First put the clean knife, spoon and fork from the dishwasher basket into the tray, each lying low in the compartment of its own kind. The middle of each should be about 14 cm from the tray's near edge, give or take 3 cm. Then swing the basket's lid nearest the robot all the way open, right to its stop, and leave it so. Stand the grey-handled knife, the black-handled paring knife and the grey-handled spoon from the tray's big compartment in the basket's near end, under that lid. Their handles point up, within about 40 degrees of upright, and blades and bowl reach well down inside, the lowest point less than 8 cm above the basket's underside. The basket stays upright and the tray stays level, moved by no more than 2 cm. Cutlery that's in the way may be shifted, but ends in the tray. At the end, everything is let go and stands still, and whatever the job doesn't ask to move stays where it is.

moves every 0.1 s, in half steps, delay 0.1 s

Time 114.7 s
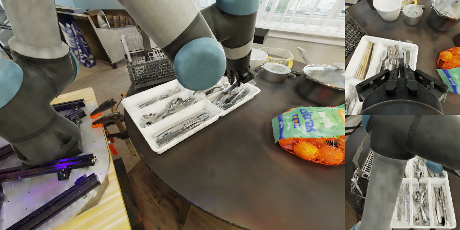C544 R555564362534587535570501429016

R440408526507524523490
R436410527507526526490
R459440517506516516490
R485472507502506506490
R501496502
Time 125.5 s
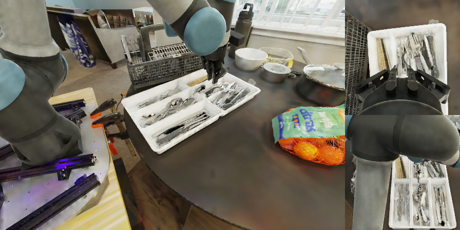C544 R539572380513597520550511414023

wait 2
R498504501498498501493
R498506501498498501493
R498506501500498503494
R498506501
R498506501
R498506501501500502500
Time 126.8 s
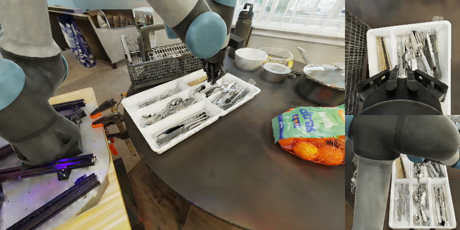C544 R538574380510597521551513415016

R499506498
R497506500501500504500
R500506500
R498506501503498503500
R500504500
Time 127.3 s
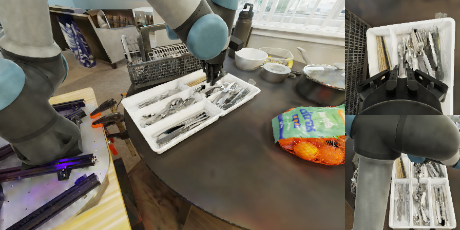C544 R538576380508597522551515415016

R498504501501500502495
R500506500500500503495
R500506500500500503495
R498506501
R498506501501500502500
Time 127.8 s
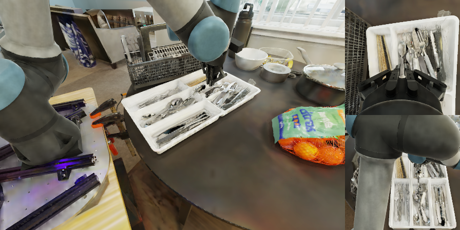C544 R537577381506597523552516416011

R498506501
R498506501503500503500
R500504500
R500504500
R501504502501498502500
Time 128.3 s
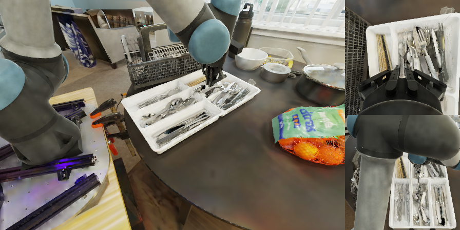C544 R537578381505597524552518416011

R501506502
R498506501
R500506500500500503500
R500506500
R500506500
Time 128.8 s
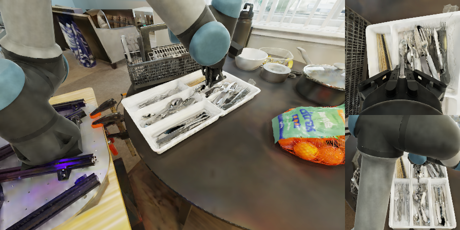C544 R537579381504597524552519417011

R498504501501500502500
R498504501
R498506501
R500506500
R500506500
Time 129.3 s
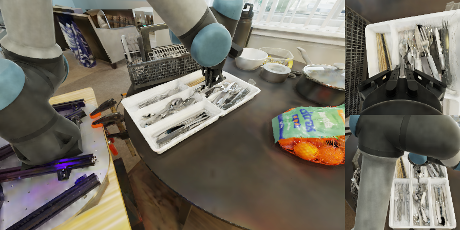C544 R537580382503597525552520417011

R500506500
R500506500
R499506498
R499506498
R499506498
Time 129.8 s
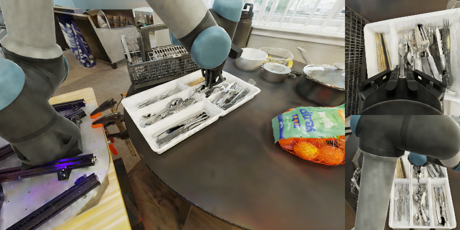C544 R537581382503597525552520417011

R500506500
R500506500
R500508500
R500508500
R500506500
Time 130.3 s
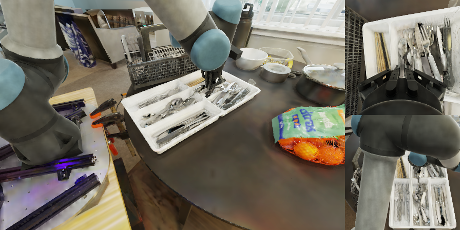C544 R537582382503597525552520417011

R499504498
R499504498
R499504498
R500504500
R500504500
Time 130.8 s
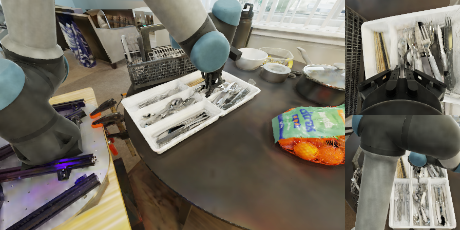C544 R537583382503597525552520417011

R500504500
R500504500
hold
R500504500
hold
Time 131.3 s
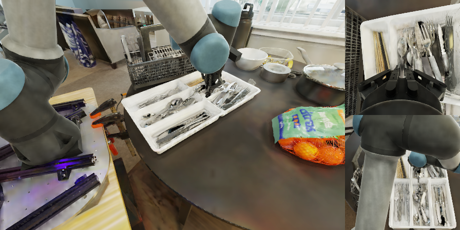C544 R537584382503597525552520417011

R500504500
hold
R500504500
hold
R499504498
R500500500
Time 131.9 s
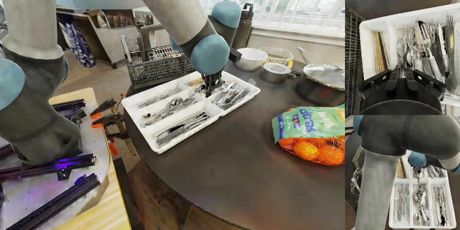C544 R537584382503597525552520417011

hold
hold
hold
R500502497
R503502495
R505502490
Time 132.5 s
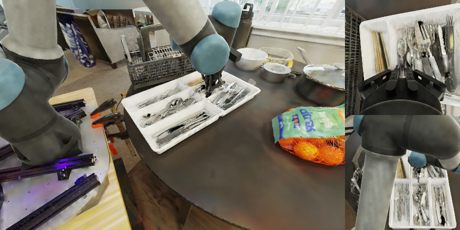C544 R537584381503597525552520417011

R506502489
R503502492
R505502493
R503502492
R505502490
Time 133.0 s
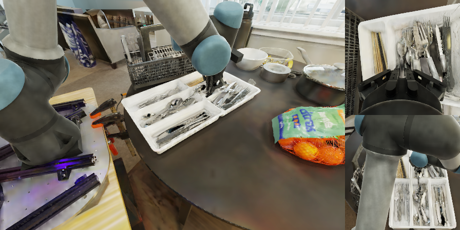C544 R538584380503597525552520417011

R505502490
R503502492
R503502492
R503502492
R502498493
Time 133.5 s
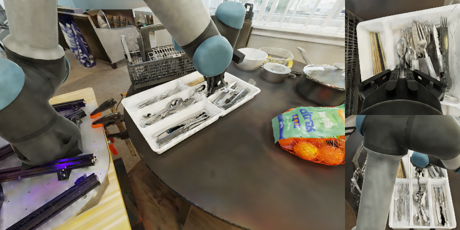C544 R539584379503597525552520417011

R502496496
R499492498500500500507
R498488501500500500507
R500488503500500500506
R501492502
